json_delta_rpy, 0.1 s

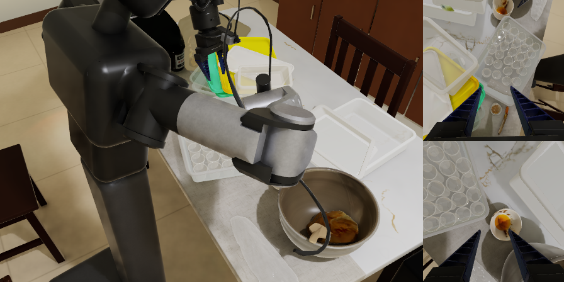R 335 -248 109, 32 20 -93, 76 -64 12, 64. L 378 86 199, -4 -43 -90, -98 -17 12, 67. Camera -289 -807 978, 42 58 -70, 81 -59 -1

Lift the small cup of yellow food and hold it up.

{"right": {"position": {"x": 1.1, "y": 0.3, "z": 1.9}, "rotation": {"roll": 0.1, "pitch": -0.2, "yaw": 0.0}, "grip": 0.64}}
